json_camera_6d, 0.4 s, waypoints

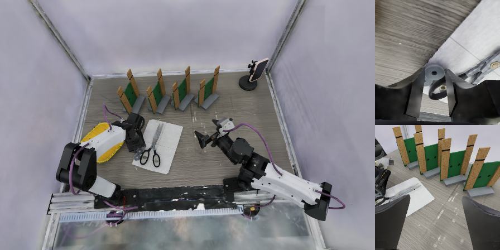R 78 8 822, -60 -71 37, 80 -54 26, 87. L -254 123 1017, -6 29 95, 93 -32 16, 33. Camera 977, -2 -46 -89
{"right": {"position": [0.078, 0.008, 0.822], "rotation": [-0.014, -0.453, -0.891, 0.803, -0.536, 0.260], "gripper": 0.087}, "left": {"position": [-0.254, 0.123, 1.017], "rotation": [-0.352, -0.901, 0.254, 0.934, -0.320, 0.158], "gripper": 0.033}}

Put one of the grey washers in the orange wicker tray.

{"right": {"position": [0.078, 0.008, 0.822], "rotation": [-0.013, -0.452, -0.892, 0.804, -0.535, 0.260], "gripper": 0.087}, "left": {"position": [-0.302, 0.086, 0.993], "rotation": [-0.179, -0.950, 0.255, 0.984, -0.169, 0.064], "gripper": 0.000}}
